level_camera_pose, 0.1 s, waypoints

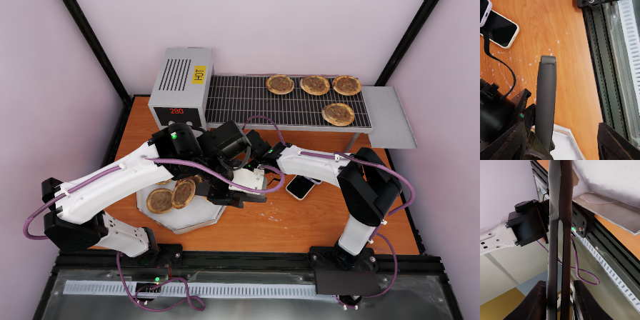R -69 693 294, -78 41 -47, 50 87 -6, 17. L -6 575 250, 44 90 -4, -21 6 -98, 50. Camera 851, -1 85 52, 100 2 0
R483673323422541453550587494017 L499644312544590496479506402050

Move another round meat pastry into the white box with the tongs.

R482678320422535448547588489011 L504653315546589492478502402045
